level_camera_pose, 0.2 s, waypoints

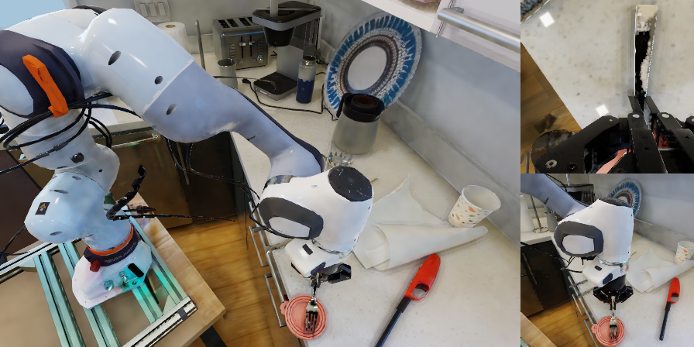R 132 639 277, -1 100 0, 97 1 -23, 9. Camera 658, 0 71 71, 100 0 0
R533660319499600500597501477009

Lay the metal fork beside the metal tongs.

R535660321500600500597500475000
